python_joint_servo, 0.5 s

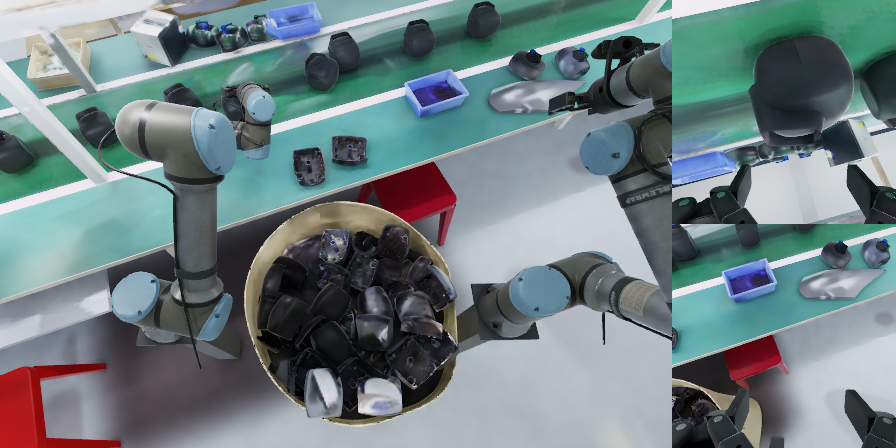R joints -73 -54 -112 -79 83 16, 367 -537 425, 47 0 -88, 0 -100 0, 88. L joints -103 -129 -102 14 122 173, 738 315 142, 76 38 -54, -29 93 24, 88. Camera -239 13 1098, 43 -1 -90, -1 -100 0
right.servo_j([-1.266, -0.934, -1.958, -1.378, 1.445, 0.273])
right.gripper.move(0.088)
left.servo_j([-1.796, -2.260, -1.777, 0.236, 2.123, 3.023])
left.gripper.move(0.088)

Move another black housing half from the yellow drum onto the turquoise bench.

left.servo_j([-1.802, -2.235, -1.788, 0.219, 2.127, 3.018])
left.gripper.move(0.087)
